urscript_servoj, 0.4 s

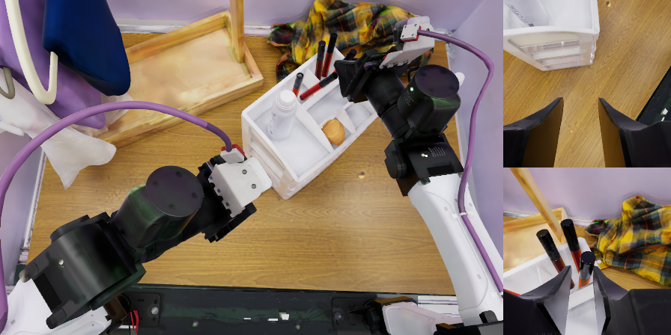R joints 9 91 74 6 -12 10, 491 -180 285, 91 36 -18, 32 -92 -21, 23. L joints -51 78 91 -48 4 3, 228 15 311, 45 -67 -58, -83 -56 0, 39. Camera 146 -4 826, 24 0 -97, 2 -100 1
servoj([0.1641, 1.5831, 1.2965, 0.1020, -0.2054, 0.1713]) # right
rq_move(187) # right
servoj([-0.8836, 1.3600, 1.5878, -0.8443, 0.0768, 0.0544]) # left
rq_move(139) # left

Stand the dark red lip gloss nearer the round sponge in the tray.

servoj([0.1617, 1.5746, 1.2936, 0.1074, -0.1926, 0.1710]) # right
rq_move(188) # right
rq_move(142) # left
